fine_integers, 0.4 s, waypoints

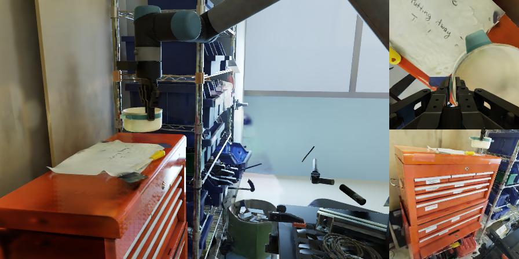R 737 -79 419, 0 0 -100, 71 -70 0, 8. Camera 370 791 581, 25 -94 -22, -97 -25 0
73698,-7913,41854,28943,12129,55,816

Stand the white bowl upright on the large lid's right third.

73885,-8836,38131,28970,12089,-45,3
